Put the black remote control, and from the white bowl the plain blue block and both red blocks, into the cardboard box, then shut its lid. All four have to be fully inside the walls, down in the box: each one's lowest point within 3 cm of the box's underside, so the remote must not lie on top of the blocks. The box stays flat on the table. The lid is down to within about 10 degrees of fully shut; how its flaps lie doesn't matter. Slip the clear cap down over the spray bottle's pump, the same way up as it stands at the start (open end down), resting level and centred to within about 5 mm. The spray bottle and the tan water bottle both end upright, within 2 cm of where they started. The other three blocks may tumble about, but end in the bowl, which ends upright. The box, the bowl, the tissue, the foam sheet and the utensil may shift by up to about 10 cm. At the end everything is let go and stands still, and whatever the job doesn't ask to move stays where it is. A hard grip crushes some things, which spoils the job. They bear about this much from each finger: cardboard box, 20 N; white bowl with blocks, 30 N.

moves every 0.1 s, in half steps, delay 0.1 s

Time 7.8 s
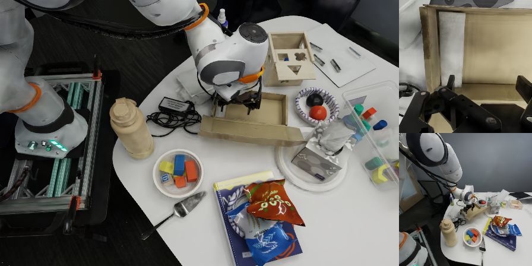C564 R529700368500600500599500488086e449551348

R484522472500494500500
R477508461500486500500
R474500451500476500500
R471494441501468502500
R471492438503466500500
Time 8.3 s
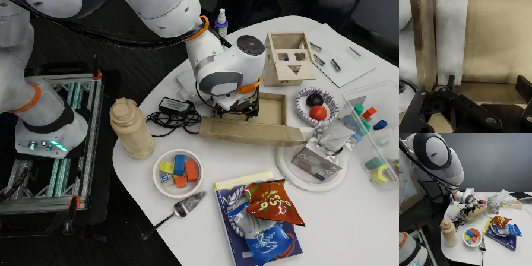C564 R528704362500600499600500493086e451554346

R470488444503468500500
R471486457503470500500
R474482475503478500500
R474482485503480500500
R475482487503482500500
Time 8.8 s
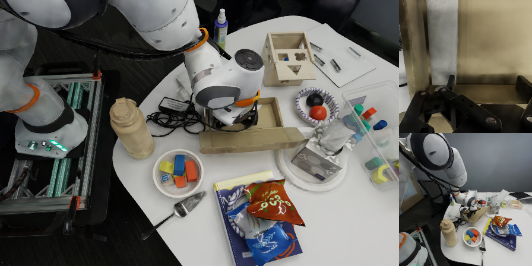C564 R526705353500600498600500509086e451553342

R476482484503482500500
R476482481503482500500
R475482480503482500500
R475482480503482500500
R476482484504486502500
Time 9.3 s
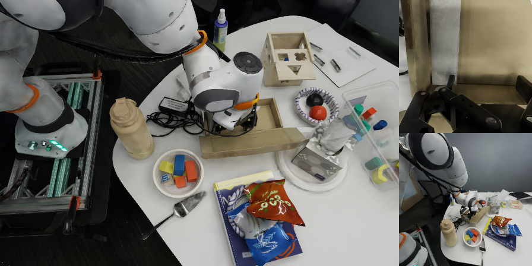C564 R525705350500600498599501516086e450553340

R478482490504490502500
R480482496503492500500
R480484498503494500500
R479484500503494500500
R479484500503494500500
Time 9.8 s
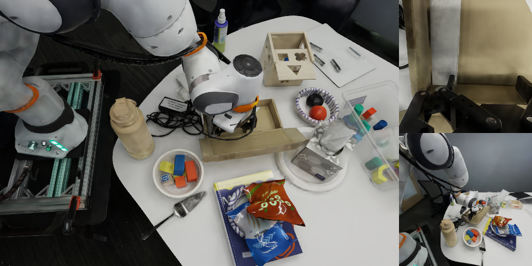C564 R525705348500600499598501518086e450552339

R483484499
R489486499
R493492501
hold
hold
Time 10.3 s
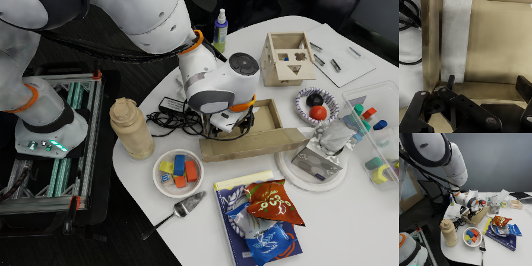C564 R522702348500600499598500521086e447550338

R503504503
R504504502
R504504502
R504504502
R504504502
R504504502
R504504502
R504504502
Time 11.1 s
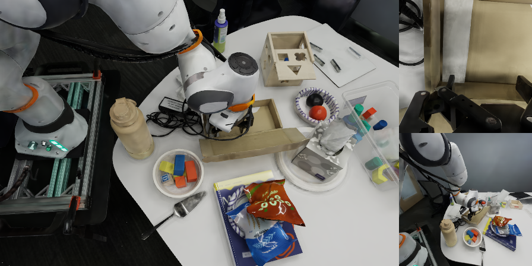C564 R522702348500600500598500520086e447549338

R506468510
R506432519
R512408532499488498463
R511394538496476498463
R512416545493462498466
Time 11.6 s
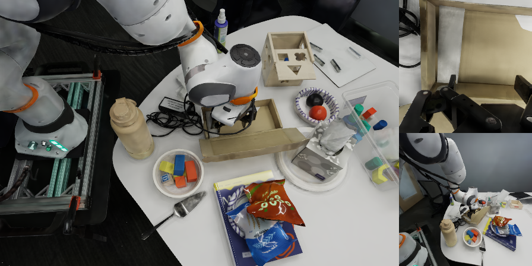C564 R525694353502600501597497525073e444547340

R513444549492454499477
R514470551492450499487
R519484550489448499500
R523488549487446498500
R529490549487446498500
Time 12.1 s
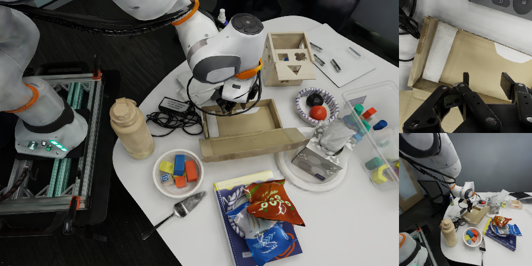C564 R529686365507600500584494553050e441544343

R532492549487444498500
R533494551489444496500
R536496551488444495500
R536498551488446495500
R537498553488446495500
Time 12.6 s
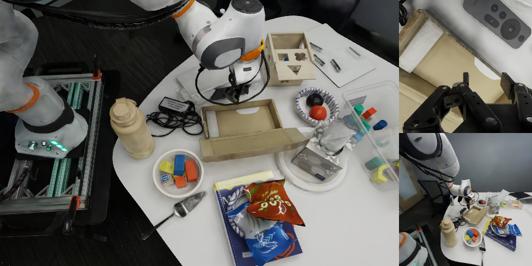C564 R534684376511599500560493580050e442545345

R538498554488446495500
R541496554488444495500
R541496554488444495500
R541496554489446493500
R543498553488446495500
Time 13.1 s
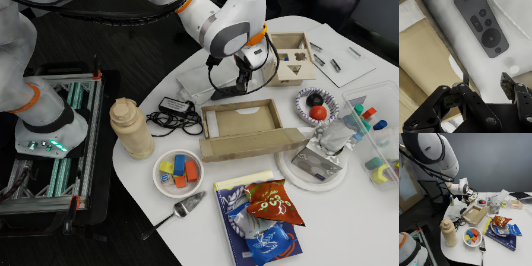C564 R539683387516599501532494594050e445548347

R543500553488446495500
R544500554486446493500
R542516546488458495500
R539528533489472496500
R535534523492482499500
